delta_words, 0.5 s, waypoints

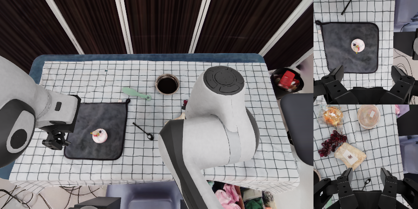R 125 580 157, 2 100 0, -22 1 -98, 52. L -274 533 142, 0 100 -2, -4 -2 -100, 85. Camera 842, 1 92 39, 100 -1 0

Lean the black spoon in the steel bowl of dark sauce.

R left 164 down 147 away 50 cw 22 tipleft 1 open 1
